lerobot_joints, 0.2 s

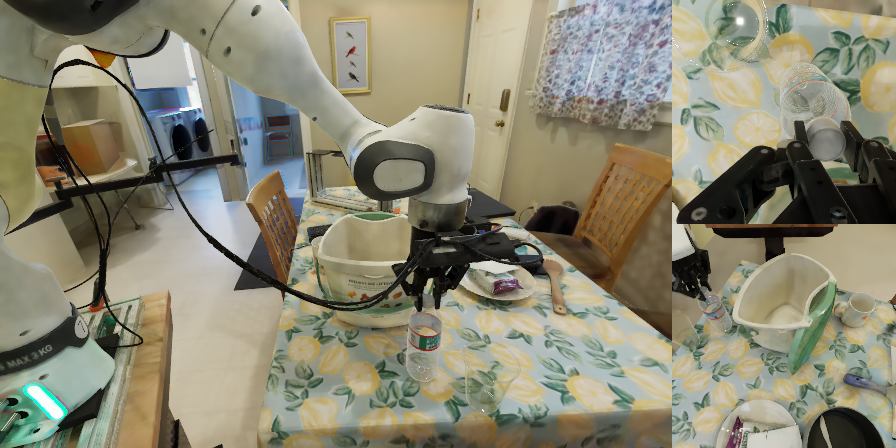R joints -5 33 -10 -104 8 136 -92, 629 -164 186, 0 0 -100, -96 27 0, 27. Camera 313 -523 577, 33 84 -43, 92 -40 -6
{"j1.pos": -5.2, "j2.pos": 32.8, "j3.pos": -10.3, "j4.pos": -103.8, "j5.pos": 8.0, "j6.pos": 136.2, "j7.pos": -92.0, "grip.pos": 32}

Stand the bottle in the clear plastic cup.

{"j1.pos": -4.7, "j2.pos": 28.6, "j3.pos": -11.0, "j4.pos": -103.7, "j5.pos": 7.0, "j6.pos": 132.0, "j7.pos": -91.3, "grip.pos": 0}
